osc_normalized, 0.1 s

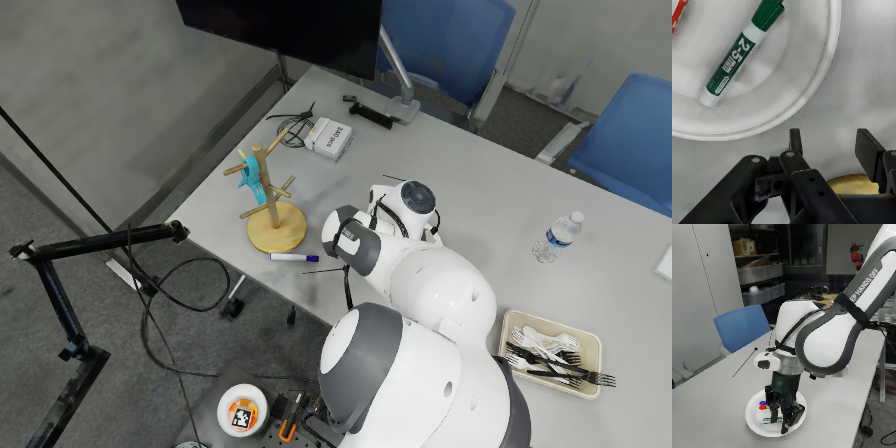R 577 168 93, 3 31 -95, -97 25 5, 45. Camera 120 -36 1068, 43 26 -87, 51 -86 0

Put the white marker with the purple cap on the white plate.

[-0.046, 0.080, -0.004, 0.020, 0.002, 0.108, -0.01]
